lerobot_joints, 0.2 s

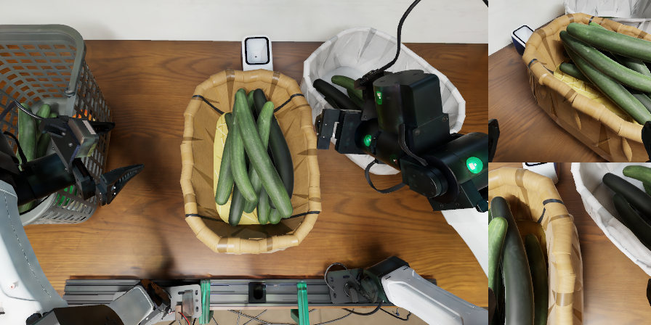R joints 19 69 76 -58 6 24, 300 -158 298, 63 11 -77, -4 -98 -17, 97. L joints 32 83 78 -85 66 89, 281 247 307, 49 -77 -41, -84 -54 0, 96. Camera 67 56 789, 33 -4 -94, -9 -100 2
{"right_j1.pos": 19.0, "right_j2.pos": 68.5, "right_j3.pos": 75.7, "right_j4.pos": -57.6, "right_j5.pos": 5.8, "right_j6.pos": 24.4, "right_grip.pos": 100, "left_j1.pos": 32.1, "left_j2.pos": 83.2, "left_j3.pos": 78.0, "left_j4.pos": -85.1, "left_j5.pos": 66.2, "left_j6.pos": 89.3, "left_grip.pos": 100}

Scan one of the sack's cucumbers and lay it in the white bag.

{"right_j1.pos": 25.8, "right_j2.pos": 70.2, "right_j3.pos": 78.0, "right_j4.pos": -60.3, "right_j5.pos": 6.8, "right_j6.pos": 26.2, "right_grip.pos": 85, "left_j1.pos": 32.1, "left_j2.pos": 83.2, "left_j3.pos": 78.0, "left_j4.pos": -85.1, "left_j5.pos": 66.2, "left_j6.pos": 89.3, "left_grip.pos": 100}
